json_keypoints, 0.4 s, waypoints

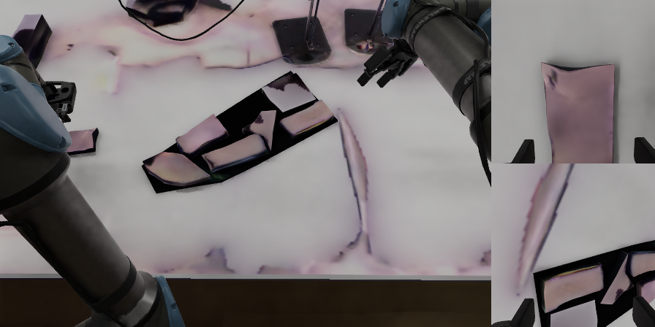R 627 -304 202, -16 48 -86, -42 76 50, 87. L 579 528 56, 0 -1 -100, -99 -12 0, 88. Camera 1 -1 862, 51 1 -86, 1 -100 -1
{"right": {"points": [645.9, -361.9, 305.4, 649.4, -344.6, 175.1, 604.7, -263.3, 228.9]}, "left": {"points": [579.3, 529.3, 176.1, 525.9, 522.1, 56.1, 632.7, 534.7, 56.0]}}

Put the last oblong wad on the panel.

{"right": {"points": [646.1, -361.9, 305.5, 649.4, -344.6, 175.2, 604.7, -263.4, 229.0]}, "left": {"points": [579.2, 529.2, 132.8, 525.9, 522.0, 12.8, 632.7, 535.1, 12.8]}}
